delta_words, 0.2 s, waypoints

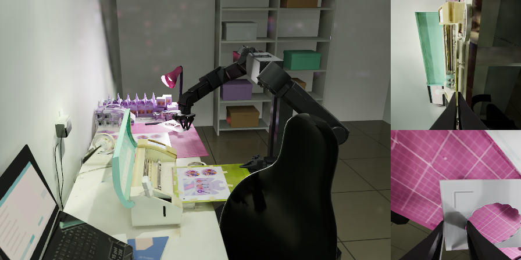R -57 753 2100, -1 100 2, -74 -2 67, 29. L 219 769 1595, -100 0 -8, 0 100 0, 2. Camera 805, 0 34 94, 100 0 0

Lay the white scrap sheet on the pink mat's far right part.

R left 31 up 1 away 22 tipnear 1 ccw 8 close 4 L away 1 tipaway 0 close 2
